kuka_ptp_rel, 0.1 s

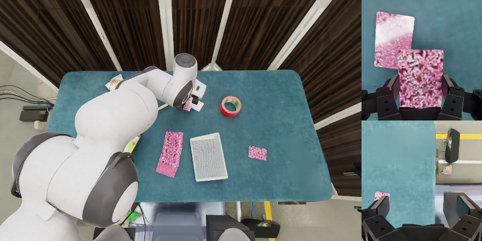R joints -17 -38 -28 -147 -19 111 12, 236 -527 304, -2 -1 -100, -100 -1 2, 85. L joints -17 40 -8 -95 8 136 38, 628 -29 58, 2 0 -100, -93 37 -2, 52. Camera 239 -22 846, 35 1 -94, 2 -100 0

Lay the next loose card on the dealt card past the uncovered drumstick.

L: PTP_REL {A1 0.85, A2 -2.00, A3 0.02, A4 -2.62, A5 -0.24, A6 0.56, A7 0.61}
L: GRIP(29.7)
